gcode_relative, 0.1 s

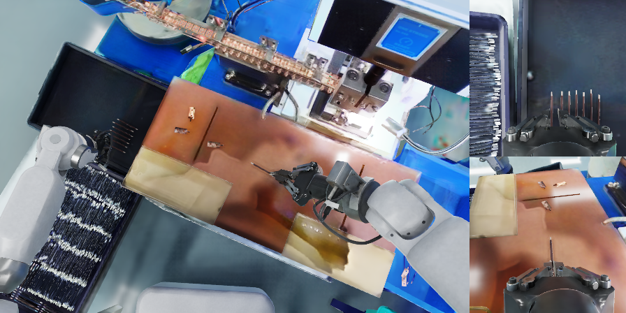R 526 -169 10, 33 62 -71, 89 -46 0, 3. L 648 313 -239, 33 2 -94, 88 -36 30, 12. Camera 348 -90 771, 27 1 -96, 5 -100 0

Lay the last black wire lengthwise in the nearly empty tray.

T1 G91 G1 X-3.1 Y4.6 Z9.1 A0.6 B-0.6 C-1.3 S0.0
T2 G91 G1 X-3.4 Y0.8 Z22.6 A0.0 B-0.3 C-0.7 S13.3
